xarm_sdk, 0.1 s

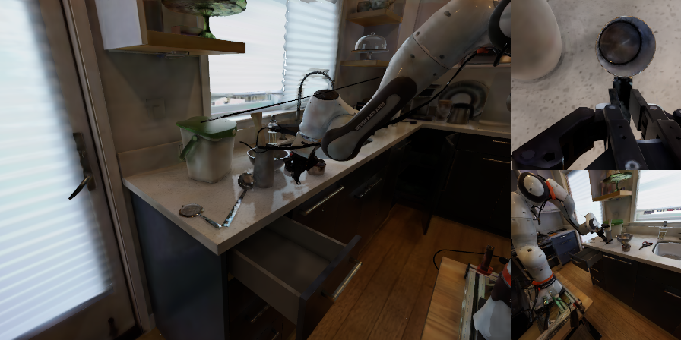R 640 -88 61, 39 -25 -89, -54 -84 0, 17. Camera 173 661 417, 62 -69 -36, -74 -67 1
arm.set_servo_cartesian([639.8, -88.4, 61.1, -179.9, -27.5, -32.7])
arm.set_gripper_position(162)

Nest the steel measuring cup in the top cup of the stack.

arm.set_servo_cartesian([634.1, -103.7, 78.1, -179.3, -26.2, -34.7])
arm.set_gripper_position(2)
